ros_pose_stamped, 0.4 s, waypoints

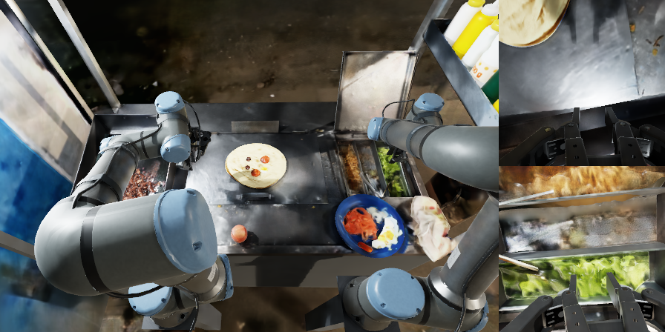R 546 -522 251, 0 0 -100, 100 -4 0, 37. L 440 281 357, 0 0 -100, -98 20 0, 31. Camera -114 38 1181, 55 3 -83, 2 -100 -2
right_pose: {position: {x: 0.5458, y: -0.5219, z: 0.2514}, orientation: {x: 0.720, y: 0.694, z: 0.002, w: 0.001}}
right_gripper: {position: 0.0367}
left_pose: {position: {x: 0.4400, y: 0.2806, z: 0.3565}, orientation: {x: -0.631, y: 0.776, z: -0.002, w: 0.002}}
left_gripper: {position: 0.0314}

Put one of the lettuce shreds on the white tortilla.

right_pose: {position: {x: 0.5413, y: -0.5261, z: 0.1949}, orientation: {x: 0.720, y: 0.694, z: -0.001, w: 0.000}}
right_gripper: {position: 0.0361}
left_pose: {position: {x: 0.4399, y: 0.2806, z: 0.3563}, orientation: {x: -0.631, y: 0.776, z: -0.002, w: 0.002}}
left_gripper: {position: 0.0311}
